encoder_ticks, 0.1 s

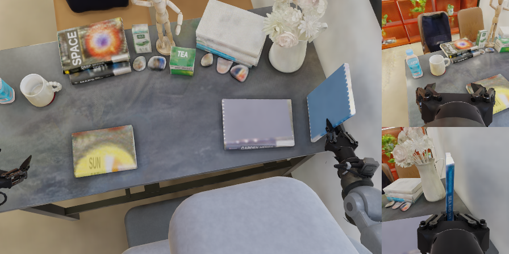R joints 53 -54 -121 119 60 0 6, 338 -476 138, 88 -13 -46, -23 -96 -16, 15. L joints 92 -47 -69 -107 -21 35 49, 414 444 210, 74 -31 -60, -40 -92 -2, 89. Camera 69 17 1254, 29 -6 -95, -21 -98 0
2650,1433,674,3401,2730,2049,2118,15,3089,1518,1258,829,1808,2446,2605,89

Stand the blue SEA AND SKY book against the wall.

2680,1460,656,3360,2652,2071,2161,0,3089,1518,1258,829,1808,2446,2605,89
